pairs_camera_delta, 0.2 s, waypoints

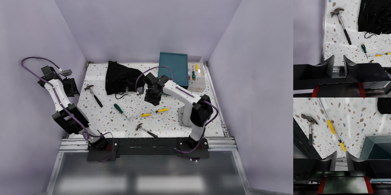R 57 33 928, -25 44 86, 16 -86 48, 34. L -467 -21 887, 2 8 100, 97 -23 0, 30. Camera 964, 0 -49 -87

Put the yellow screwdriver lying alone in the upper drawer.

R: position x=-31 y=+32 z=+15 rotation rx=-0.1 ry=-4.7 rz=-9.3 grip=+1 | L: position x=+0 y=+0 z=+0 rotation rx=+0.1 ry=+0.0 rz=+0.0 grip=-1
